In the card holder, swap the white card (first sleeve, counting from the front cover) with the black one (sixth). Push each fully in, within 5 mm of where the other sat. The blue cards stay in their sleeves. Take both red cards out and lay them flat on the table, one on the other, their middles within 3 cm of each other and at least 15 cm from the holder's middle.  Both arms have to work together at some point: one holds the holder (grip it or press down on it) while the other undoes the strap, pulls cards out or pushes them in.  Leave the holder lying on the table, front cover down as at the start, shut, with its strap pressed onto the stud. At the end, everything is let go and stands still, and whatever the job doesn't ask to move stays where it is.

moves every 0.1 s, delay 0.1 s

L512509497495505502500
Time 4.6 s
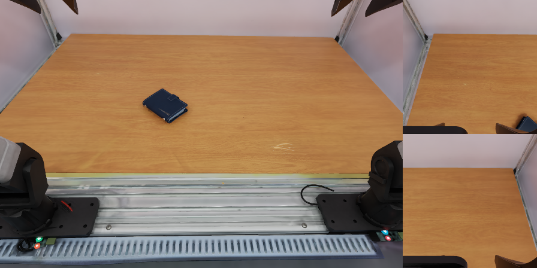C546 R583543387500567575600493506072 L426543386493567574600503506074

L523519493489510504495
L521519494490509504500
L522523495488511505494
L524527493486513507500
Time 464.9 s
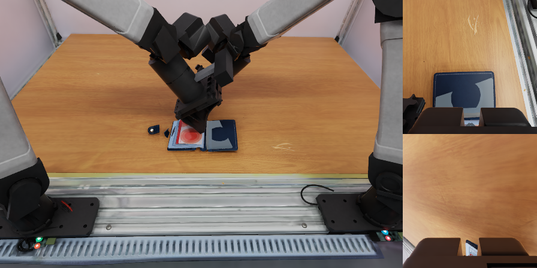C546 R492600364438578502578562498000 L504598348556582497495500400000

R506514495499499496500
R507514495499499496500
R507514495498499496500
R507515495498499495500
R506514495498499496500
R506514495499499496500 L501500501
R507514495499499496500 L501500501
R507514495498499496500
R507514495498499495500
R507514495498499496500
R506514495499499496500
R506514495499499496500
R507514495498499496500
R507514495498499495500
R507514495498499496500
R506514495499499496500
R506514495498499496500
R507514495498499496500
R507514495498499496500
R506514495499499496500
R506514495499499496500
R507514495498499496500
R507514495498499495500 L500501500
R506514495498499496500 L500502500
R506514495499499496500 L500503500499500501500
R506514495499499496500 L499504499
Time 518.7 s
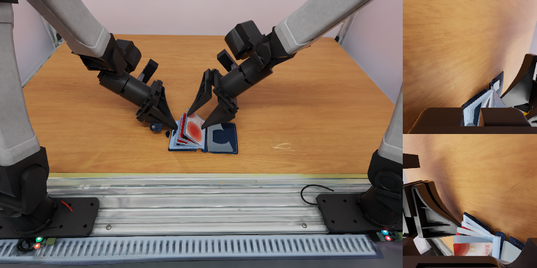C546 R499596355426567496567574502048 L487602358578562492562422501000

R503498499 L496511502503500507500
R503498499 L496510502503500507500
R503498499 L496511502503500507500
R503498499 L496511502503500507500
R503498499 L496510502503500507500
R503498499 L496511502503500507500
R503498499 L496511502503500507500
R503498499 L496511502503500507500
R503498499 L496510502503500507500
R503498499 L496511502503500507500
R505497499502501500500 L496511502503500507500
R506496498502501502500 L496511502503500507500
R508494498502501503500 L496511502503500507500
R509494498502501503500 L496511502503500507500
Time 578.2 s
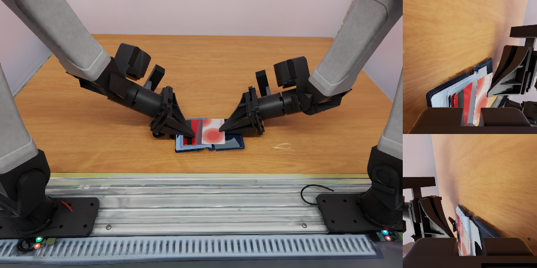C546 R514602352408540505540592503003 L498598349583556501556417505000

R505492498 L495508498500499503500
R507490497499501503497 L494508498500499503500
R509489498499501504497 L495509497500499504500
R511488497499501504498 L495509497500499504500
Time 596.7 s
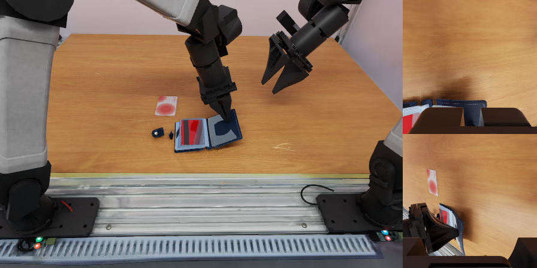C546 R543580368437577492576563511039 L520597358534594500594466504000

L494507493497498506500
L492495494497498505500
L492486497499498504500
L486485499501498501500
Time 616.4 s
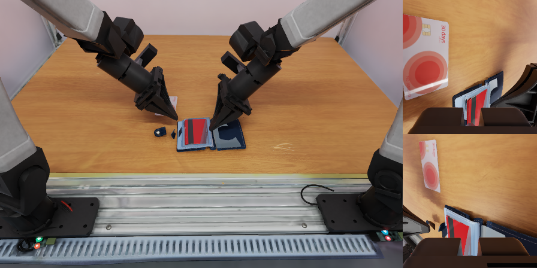C546 R509600352438578494577562511000 L488594359569572501572431506000

R499504501
R500505501
R501505500
R501506500
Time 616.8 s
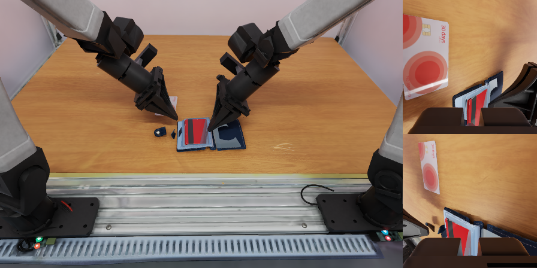C546 R508601353438578494577563511000 L488594359569572501572431506000

R504506500
R507507500
R509507500
R511508499
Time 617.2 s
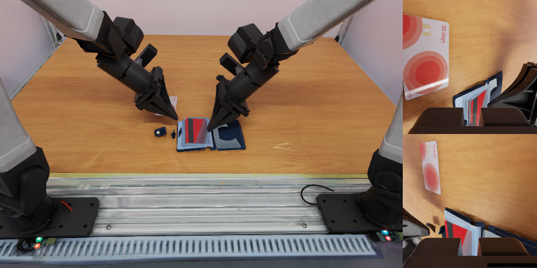C546 R508601353437577494576564511000 L488594359569572501572431506000

R512509498
R514510499
R514510499
R512507502
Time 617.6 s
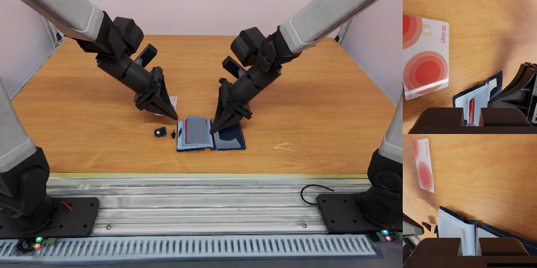C546 R510603352437578493577563509000 L488594359569572501572431506000

R508503503
R505501503
R504500503
R504500503
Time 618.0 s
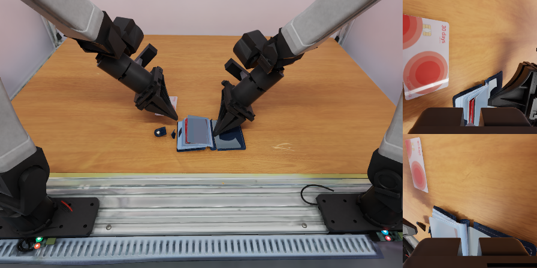C546 R511604352438578493578562509000 L488594359569572501572431506000

R504500503
R503500502
hold
hold
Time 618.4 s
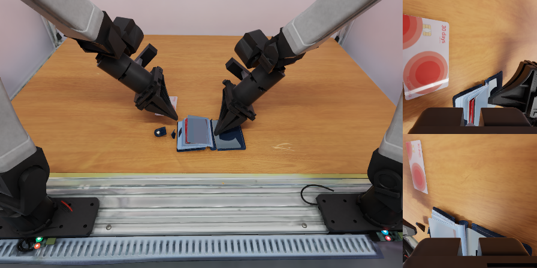C546 R512604352438578494577562510000 L488594359569572501572431506000

hold
hold
R499494501501500502500 L505499499499500503514
R498489503502500503500 L509497498499500507510
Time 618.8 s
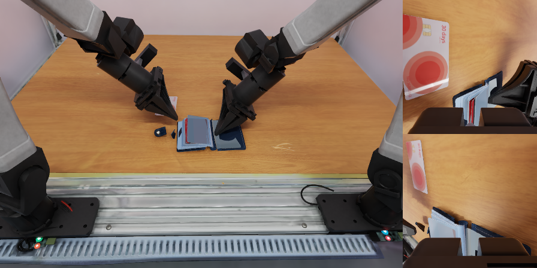C546 R512604353438578494577562511000 L488594359569573501572431506001

R508478503 L512495497499500510516
R518467503501499502500 L515491502502500510500
R513468505502499503500 L511491508503499507505
R511464510505498504500 L510490508503498507508
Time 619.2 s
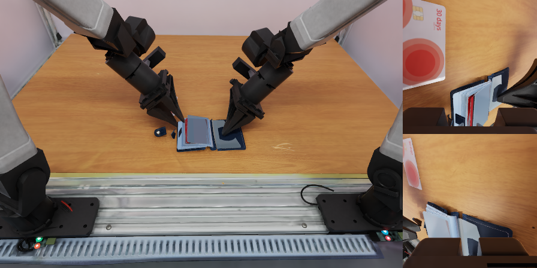C546 R518601351440579491579561507000 L491595356561579497579439507018

R514460510504498504500 L511490506503498508508
R509463513506498505500 L510490505503499506505
R513466519510498506514 L511490506503499505508
R521470516508497504510 L509490506502498506508
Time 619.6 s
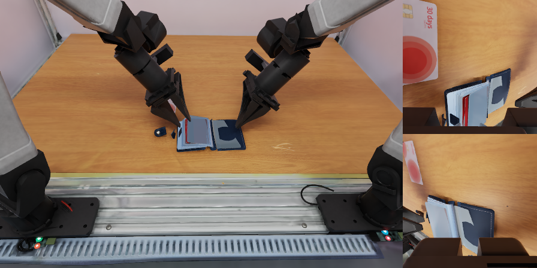C546 R525595351441580489580560505001 L493595355555584497584446507029

R528473515507498503509 L511489505503499506505
R529473518510497504506 L510493506503499506500
R531472519511496504512 L508497506502499506500
R530473518511496504505 L506499507501499506500
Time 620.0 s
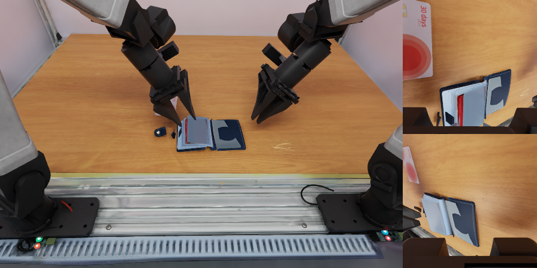C546 R536591352442580488581559502018 L495594355549587498587451507037

R531474519511496503509 L506500506501500506500
R533474518511496503509 L507499507502500506500
R532475518511496502506 L507498506502500506500
R519481517512495502500 L506499506502500504500
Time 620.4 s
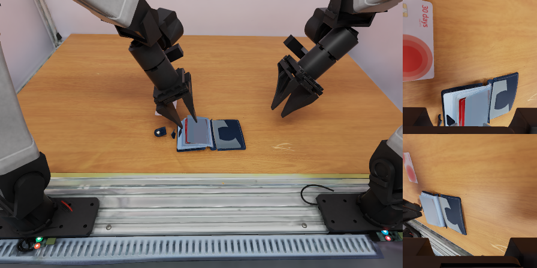C546 R548587355441580488580560502031 L496596355542591497591458507037

R507486514511495502500 L506500506503500502500
R500488510508496502500 L505501506
R498488509506498502500 L506502505
R498488510506499502500 L508500505
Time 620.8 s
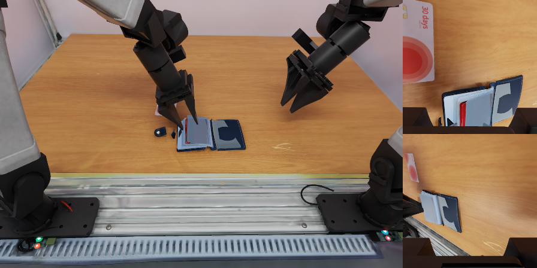C546 R552586356441580490580560508031 L496597356539592498592461507037

R498488510506500501500 L509499502
R498490508505500501500 L510497502
R499492504503500501500 L512494503
R499494502 L514491504
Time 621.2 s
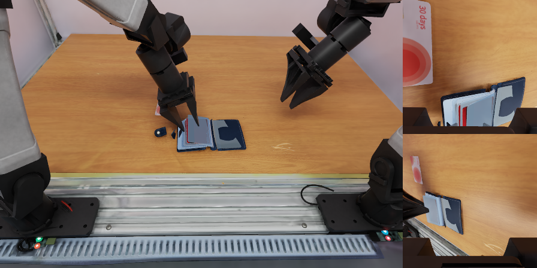C546 R552584358440580492579561510031 L497599356538593498592462507037

R499497501 L516488505
L517486505
L517485505
L516485505
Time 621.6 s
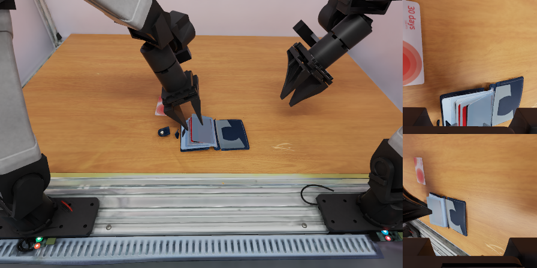C546 R552583359439579493578561511031 L499598356538592498592462507037

L515486505
L513487504
L511488503
L511488503
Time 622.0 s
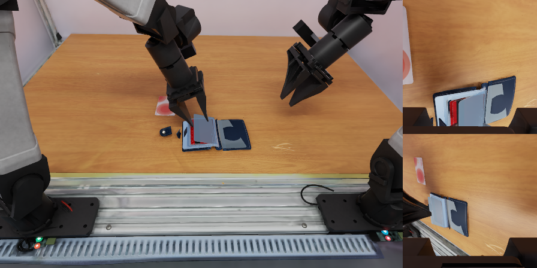C546 R552583359439579493578561511031 L502595357539592499592461507037

L511489504
L509490504
L507492503
L506493503
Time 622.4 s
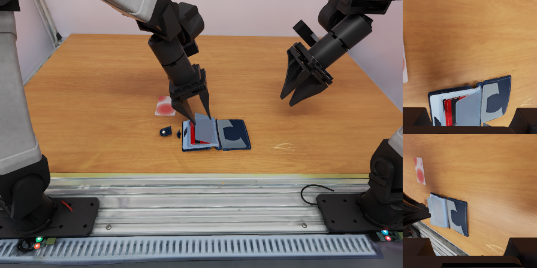C546 R552583359439579493578561511031 L503594357539592498592461507037

L506493503
L506493503
L505494503
L502497501
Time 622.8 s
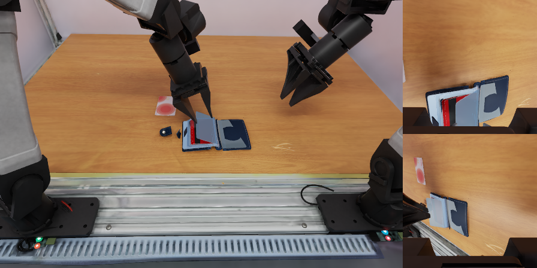C546 R552583359439579493578561511031 L505593357539592499592461506037

hold
hold
hold
L503497500
L506495500
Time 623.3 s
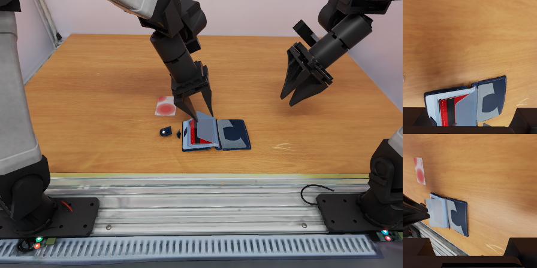C546 R552583359439579493578561511031 L505592357539592499592461506037

L509494501
L509494502
L510495502
L511495502499499502500
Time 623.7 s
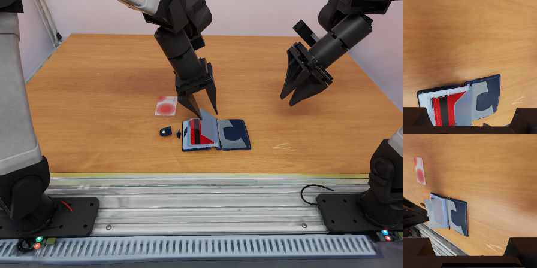C546 R552583359439579493578561511031 L507590357539592499592461506037

L512495501
L512495502500499503500
L514497502500499503500
L516500503501499503500
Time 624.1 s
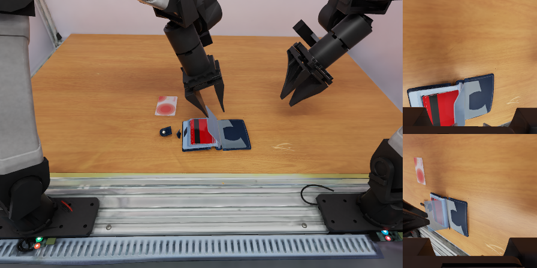C546 R552583359439579493578561511031 L511588357537593498593463506037

L518502503501499503500
L517503502500499504500
L517506503500499503500
L516509504500498503500
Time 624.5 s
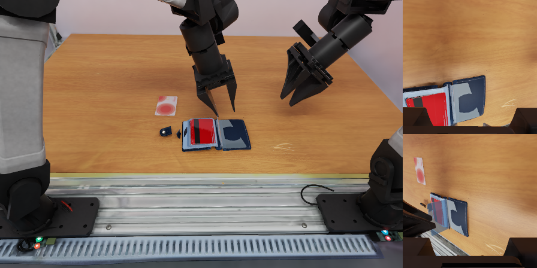C546 R552583359439579493578561511031 L518589358534594498594467506037

L515511503500498503500
L515512502500499504500
L513512502
L511513502
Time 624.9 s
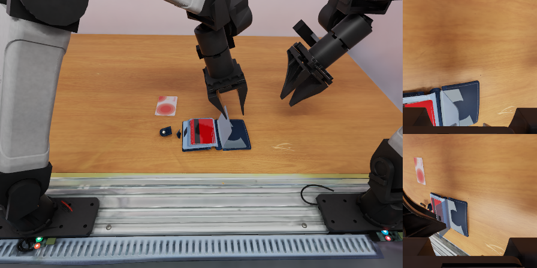C546 R552583359439579493578561511031 L523591358531595498595469506037

L508514502
L509515503
L508512503
L506510503
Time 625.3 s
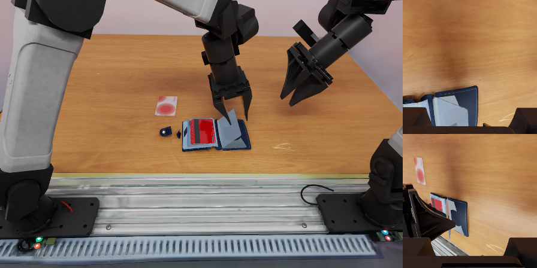C546 R552583359439579493578561511031 L526596358529596497596472506037

L504508503
L504508503
L497501502501499498491
L490494500500499498491
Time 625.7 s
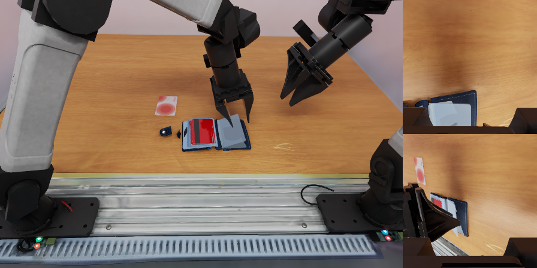C546 R552583359439579493578561511031 L527598359530596498595471506032

L483488499500500497491
L480480497500500496493
L471476502501500490490
L462478504502501486500
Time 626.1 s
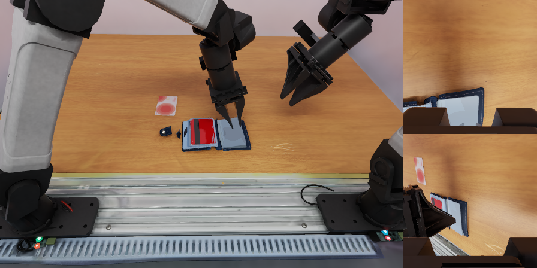C546 R552583359439579493578561511031 L523598358530595498595470508016

L463484502501502487500
L462489499501503487496
L462490497501504485495
L465490495500504487500
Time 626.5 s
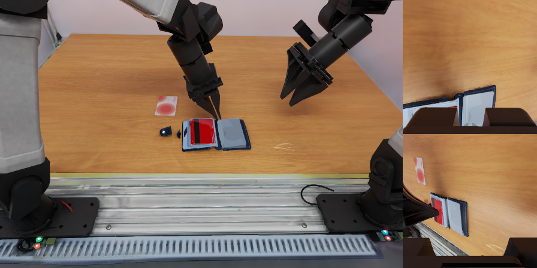C546 R552583359439579493578561511031 L512595360541591500591459510004

L464489497501504486496
L468489496502505486493
L468489495502505486500
L478490495503505489500
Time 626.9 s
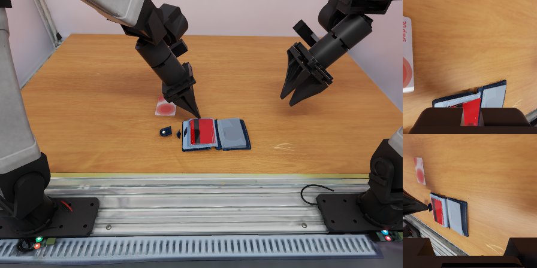C546 R552583359439579493578561511031 L500594360551586500586450511000

L485496494503505488500
L489501494503504487500
L488504493502503487500
L490501493501503491500
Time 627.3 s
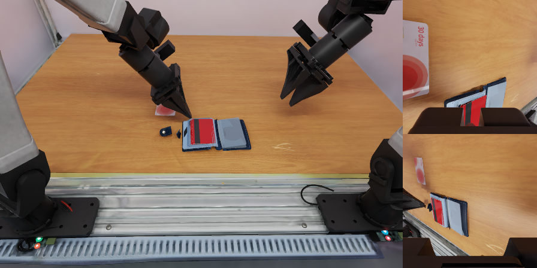C546 R552583359439579493578561511031 L495595360559580501580441509000

L492499493501503491500
L494499495502503491500
L491502494501502492500
L491503493501502492500
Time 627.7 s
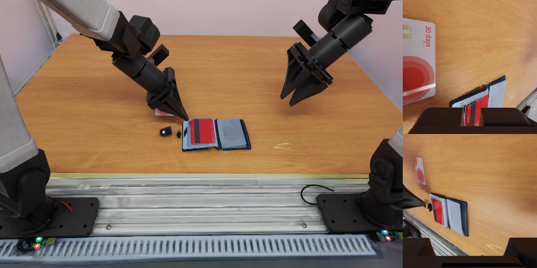C546 R552583359439579493578561511031 L494596360565576501576435508000

L491504494501502492500
L491504493500502493500
L493503493500502495500
L495503493500502497500
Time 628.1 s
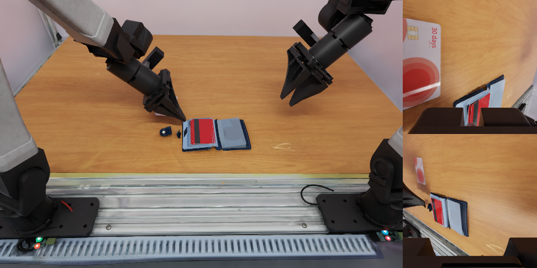C546 R552583359439579493578561511031 L492596360570572502572430507000

L495503493500502498500
L495503494
L495503494
L495503494
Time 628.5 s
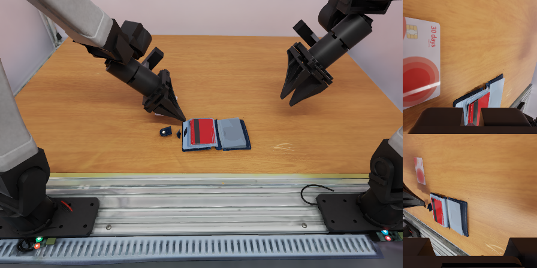C546 R552583359439579493578561511031 L492596360570571502571430507000

L496502496
L498500498
hold
hold
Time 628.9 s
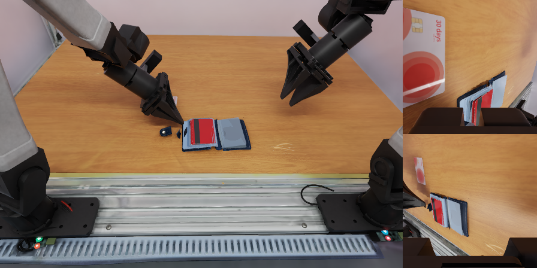C546 R552583359439579493578561511031 L491597358571570500570429506000

hold
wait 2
R486502499500500496509 L500501501500500499500
R471504499500500492509 L501504500
R461506498500501489506 L501506499500500498500
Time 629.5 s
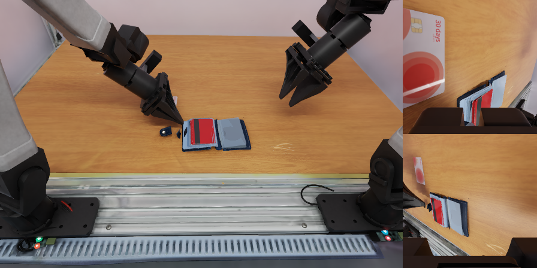C546 R550583359441580493579560512037 L491597359572570501570428505000

R459507498499503487508 L501508498
R461508500499505485508 L501510497498500498500
R462509503500506485505 L501511497497500498500
R462512504499507485509 L500511496496499499500
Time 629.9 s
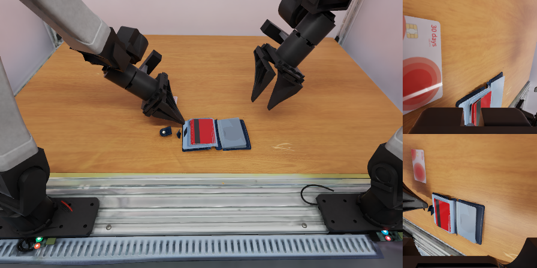C546 R535583357451587493585550517048 L492598359574567503567426503000

R463517503498507484509 L499510496496499500500
R463519503498507483506 L500508497496499501500
R465522503499506482500 L500509498496499501500
R468525502499506481500 L500510498496499501500
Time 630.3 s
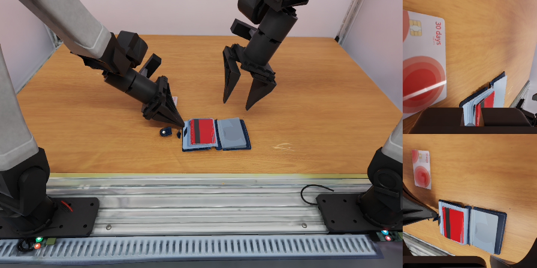C546 R521584357463593495591538517057 L492600359574567502567426503000

R483524501498506485500 L500509498496499501500
R486524501499506485500 L499509498496499501500
R486522500499504486500 L499509499497499501500
R482522502500503487500 L498510499497499501500
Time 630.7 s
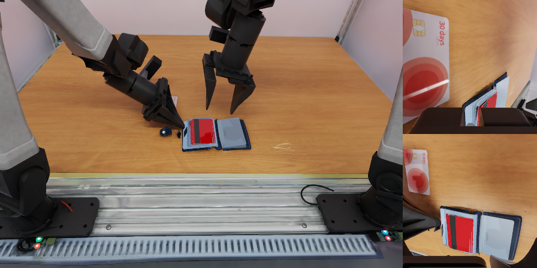C546 R513587356476597496596525515057 L492601359574567502567426503000

R488520499499502490500 L498509498497499501500
R492519499499503490500 L498508498497499501500
R494518500499503490500 L499508498497500501500
R491518500499502491500 L499508498
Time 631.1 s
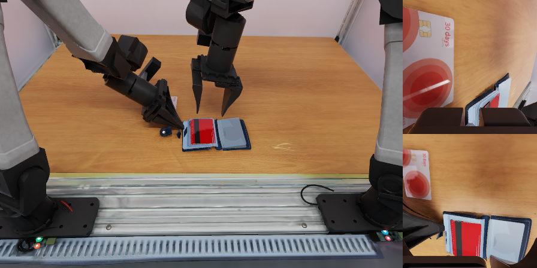C546 R508589356484599497598517514057 L491602359574567502567426504000

R492518498499501492500 L499508499
R493518498499501492500 L499508499
R494518498498501492500 L499508499
R494518498498501493500 L499509499
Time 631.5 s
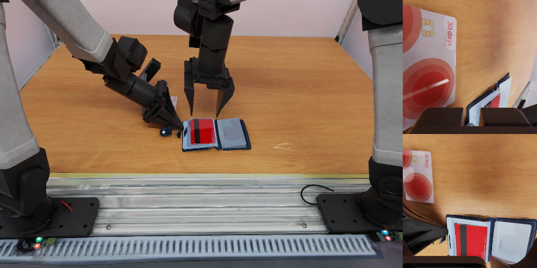C546 R505591356488599498598512514057 L491602359575567502566425504000

R495518498498501494500 L498509500
R498516498498501494500 L498509500
R500515498498501495500 L499509499
R501515498498501496500 L499509500
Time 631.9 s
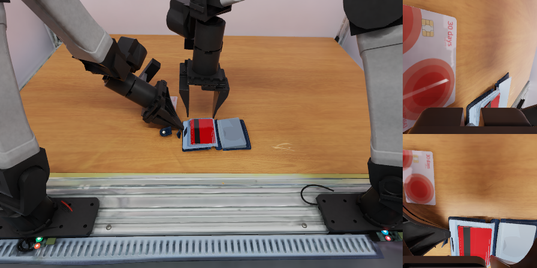C546 R503592356491600498599509513057 L491602359575566501566425504000

R501515498498500496500 L499509500
R501515497498500496500 L499509500
R501515498498500496500 L498508500499499503500
R501512497498500497500 L498508500500499503500
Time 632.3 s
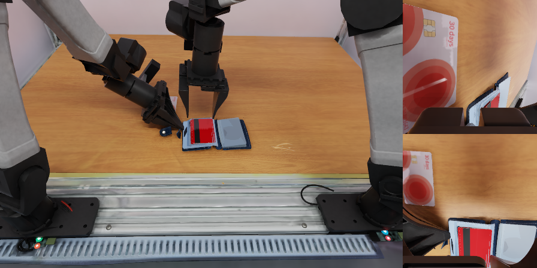C546 R503593356493600497599507513057 L491602359576565500565424505000

R501507498 L498507500500499503500
R500502499 L498507500500499503500
L498507500500499504500
L498507501500499504500
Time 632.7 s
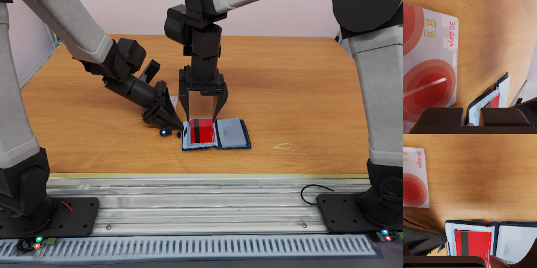C546 R503595356495600496599506513057 L491602359577564500564424505000

L498507501500499504500
L498507501500499503500
L498507501500499503500
L498507500500499504500
L498507501500499504500
R501502500500500499500 L498505502501499503500
R500504500500500498500 L499502503502499503500
R500506500500500497495 L499499503503499503500
R500506500500500497495 L499497504504499502500
R499504501501500497500 L500495503503499503500
R498501502501500497500 L502493501502499503500
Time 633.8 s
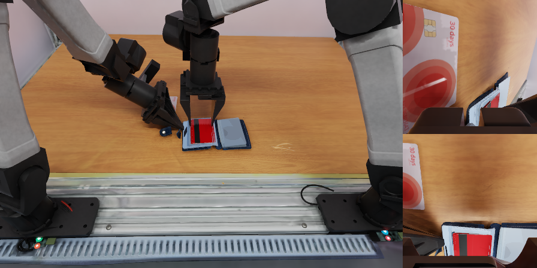C546 R503597355498600496599503513050 L491602359577564500564424506000

R498501503501501497500 L503492500501499503500
R499502502501501497500 L504490499500499503500
R499501502 L504492499
R499499502 L504494499
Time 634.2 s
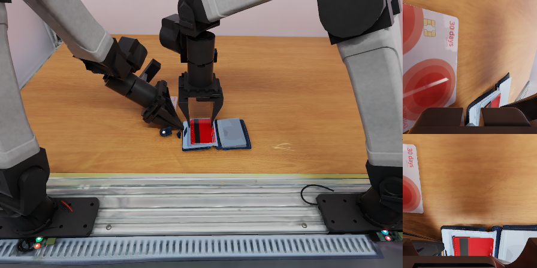C546 R503599356501600496599499513050 L491602359575566501566425506000

R499498502 L504496499
R499497502 L504498499
R499497502 L503500499
R499497501 L502502500
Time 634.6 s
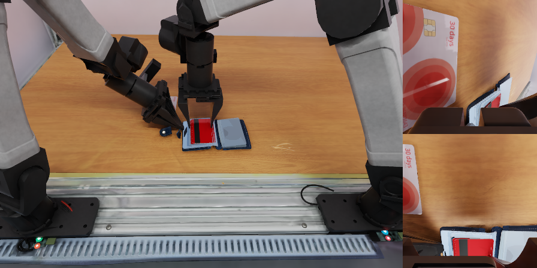C546 R503599356502600497599499513050 L491602359574567501567426506000

R499498501 L502505500
L500508500
L500507500
L499507499
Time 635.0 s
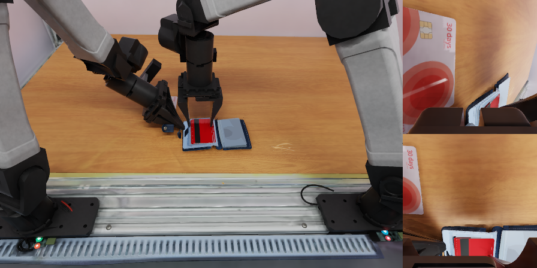C546 R503598356502600497599499512050 L492602359576565501565424505000

L498507499499499503500
L498507499499499503500
L498507499500499503500
L498507499500499503500
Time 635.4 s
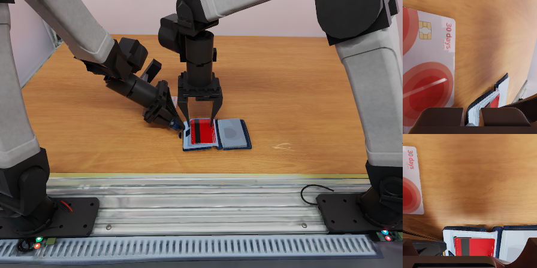C546 R503598356502600497599499512050 L492603359576565500565424505000

L498507499499499503500
L498507499499499503500
L498507499500499503500
L498507499500499503500
L498507499499499503500
L498507499499499503500
L498507499500499503500
R502500500 L498507499500499503500
R504501500 L498507499499499503500
R504501500 L498507499499499503500
R505501499 L498507499500499503500
R505501499 L498507499500499503500
R505501499 L498507499499499503500
R505501499 L498507499499499503500
R504501498 L498507499500499503500
R502500499 L498507499500499503500
L498507499499499503500
R500498501 L498507499499499503500
